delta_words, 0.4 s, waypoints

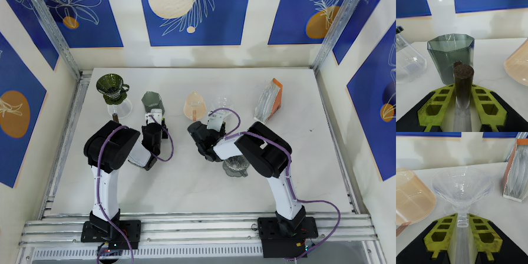R 80 916 595, 30 36 88, 95 -3 -31, 13. L -180 921 613, -4 31 95, 100 4 3, 18. Camera 967, -1 86 51, 100 1 0

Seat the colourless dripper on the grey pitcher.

R up 47 near 2 tipaway 1 cw 1 tipleft 1 close 13 L left 1 down 2 near 1 tipaway 0 close 18
